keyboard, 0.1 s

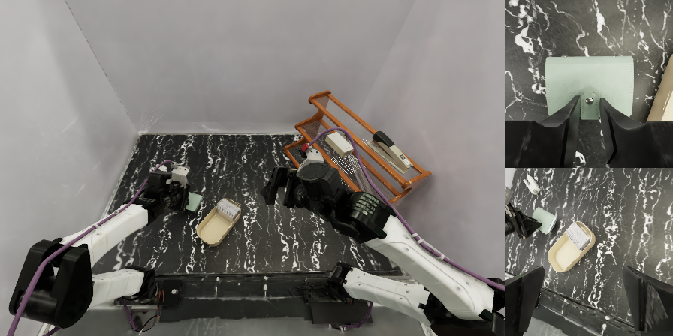R 81 521 324, -42 52 75, 89 41 22, 92. L -260 732 412, 18 72 67, 96 1 -28, 21. Camera 812, 1 79 62, 100 -1 0

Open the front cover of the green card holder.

L> d3 w11 k1 e4 x13
